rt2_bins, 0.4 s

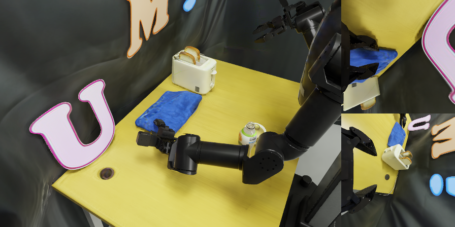R 382 -439 248, 76 31 -57, 37 -93 0, 92. L 591 201 45, 74 -55 -38, 0 -57 82, 37. Camera 107 887 874, 37 -64 -67, -87 -50 0

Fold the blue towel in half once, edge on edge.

0 128 128 128 128 128 128 0 129 126 125 127 129 128 192
